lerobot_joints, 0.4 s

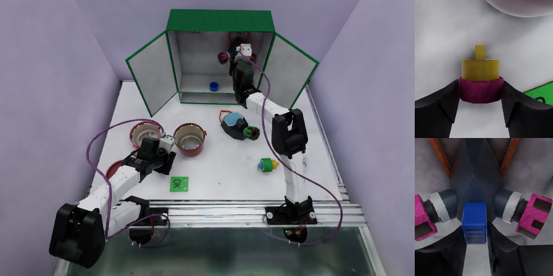R joints 23 132 109 28 25 -2, 653 -107 241, 100 -4 5, -4 -100 0, 24. L joints -16 59 25 -22 5 8, 217 231 32, 50 -24 -83, -42 -91 0, 52. Camera -107 37 850, 49 0 -87, -1 -100 0
{"right_j1.pos": 22.9, "right_j2.pos": 132.2, "right_j3.pos": 109.0, "right_j4.pos": 28.1, "right_j5.pos": 25.4, "right_j6.pos": -2.1, "right_grip.pos": 29, "left_j1.pos": -16.4, "left_j2.pos": 59.0, "left_j3.pos": 25.5, "left_j4.pos": -22.3, "left_j5.pos": 4.7, "left_j6.pos": 7.6, "left_grip.pos": 63}

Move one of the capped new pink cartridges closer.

{"right_j1.pos": 22.8, "right_j2.pos": 132.0, "right_j3.pos": 108.6, "right_j4.pos": 29.9, "right_j5.pos": 25.3, "right_j6.pos": -2.3, "right_grip.pos": 0, "left_j1.pos": -16.4, "left_j2.pos": 59.0, "left_j3.pos": 25.5, "left_j4.pos": -22.3, "left_j5.pos": 4.7, "left_j6.pos": 7.6, "left_grip.pos": 14}
